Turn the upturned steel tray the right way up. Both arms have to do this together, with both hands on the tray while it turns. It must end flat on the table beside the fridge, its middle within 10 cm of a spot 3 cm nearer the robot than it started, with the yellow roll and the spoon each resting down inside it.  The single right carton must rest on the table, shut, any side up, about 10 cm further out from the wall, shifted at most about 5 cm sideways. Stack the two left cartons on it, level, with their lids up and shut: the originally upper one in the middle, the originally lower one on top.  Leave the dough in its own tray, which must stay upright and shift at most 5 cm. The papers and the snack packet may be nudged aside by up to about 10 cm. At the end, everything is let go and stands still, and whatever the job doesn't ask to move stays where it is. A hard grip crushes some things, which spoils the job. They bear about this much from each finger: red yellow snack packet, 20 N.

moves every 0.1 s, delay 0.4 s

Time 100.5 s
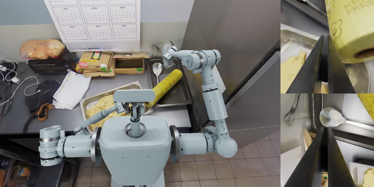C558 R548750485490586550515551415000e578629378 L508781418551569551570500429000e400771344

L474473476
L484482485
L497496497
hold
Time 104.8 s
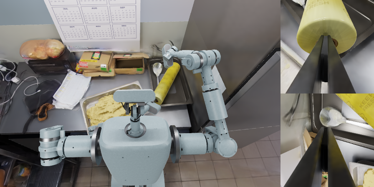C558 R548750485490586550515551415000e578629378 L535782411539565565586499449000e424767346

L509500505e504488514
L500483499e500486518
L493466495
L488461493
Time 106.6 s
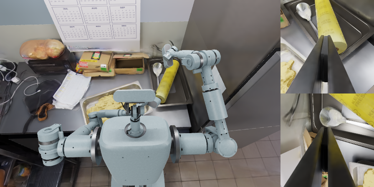C558 R548750485490586550515551415000e578629378 L531759410540564566586500448000e425753363

L503512498
L503513498499499500500
L504514497e500498502
L504513497e499496504
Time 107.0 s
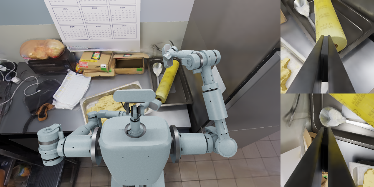C558 R548750485490586550515551415000e578629378 L532764409539564566586500449000e424753363

L503512498
L503512498501499500500
L503513499
L504514499
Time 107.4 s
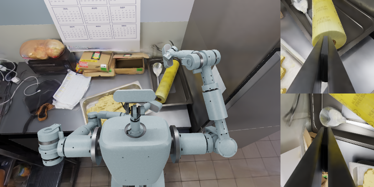C558 R548750485490586550515551415000e578629378 L534770408539564566587499450000e424754363

L504514499e502497503
L504513500499499501500e502496504
L503513501
L503512500
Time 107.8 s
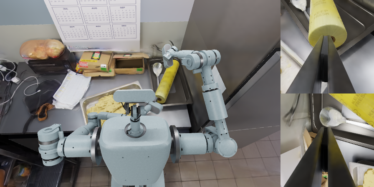C558 R548750485490586550515551415000e578629378 L536775408538564567587500451000e423754362

L504508503
L505506509
L506506511
L506506511e502492507
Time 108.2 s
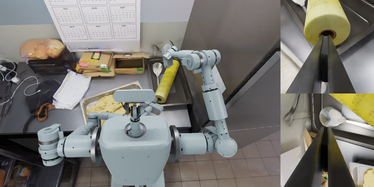C558 R548750485490586550515551415000e578629378 L537781408537565567588500452000e424754363

L505506511e502491508
L504504510
L505500510
L506497511
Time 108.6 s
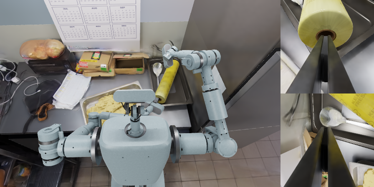C558 R548750485490586550515551415000e578629378 L539784412537565567588500452000e425753363

L506496512
L506495512
L505495509e503488509
L496482500e497487512
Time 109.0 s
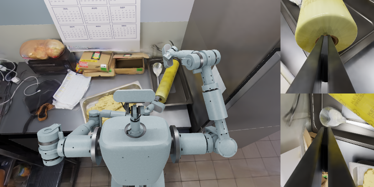C558 R548750485490586550515551415000e578629378 L541785416537565566587500452000e426750365

L486468494
L484464492
L483465491
L483465492
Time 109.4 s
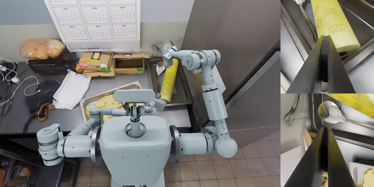C558 R548750485490586550515551415000e578629378 L543783420537565567588500452000e427747368

L482465492
L490479496e495490509
L499495499e498493506
hold
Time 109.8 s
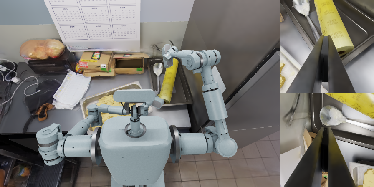C558 R548750485490586550515551415000e578629378 L535766415537565567587500451000e424743372

hold
hold
L498501505501499499500e497501500
L490504517502497498500e487501502
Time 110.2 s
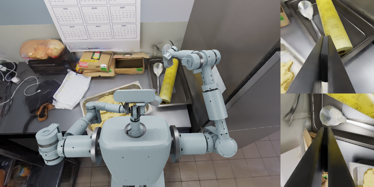C558 R548750485490586550515551415000e578629378 L532760414537565567587500451000e422741374

L479508533502495497500e475501505
L467511549504493496500e462500507
L454514562506491495500e451499507
L441514570507491495500e442498505
L426514574507491495500e434495501
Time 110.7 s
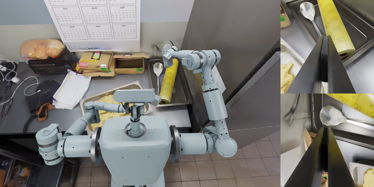C558 R548750485490586550515551415000e578629378 L528762421537562569589498455000e415741375

L414513575508491495500e428491497
L402511572509491497500e425487491
L392509565508492498500e423484485
L385507556507494499500e423480478
